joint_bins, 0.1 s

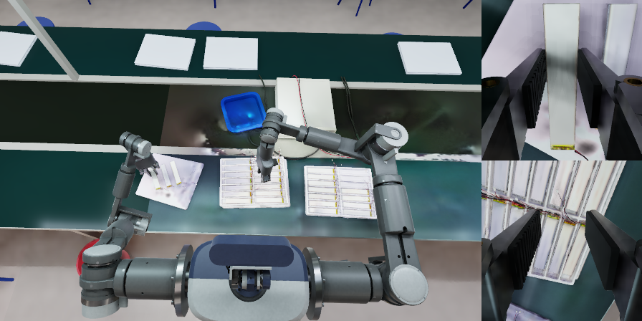R joints 3 91 3 -75 92 94 147, 411 -66 186, 0 -1 -100, -95 -31 0, 35. L joints -115 -77 107 -107 -23 126 -49, 472 443 44, 1 -1 -100, 40 -92 1, 23. Camera -19 22 1275, 42 0 -91, 2 -100 1

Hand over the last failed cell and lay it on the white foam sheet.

128 128 128 128 128 128 128 127 129 128 128 128 129 127 128 39
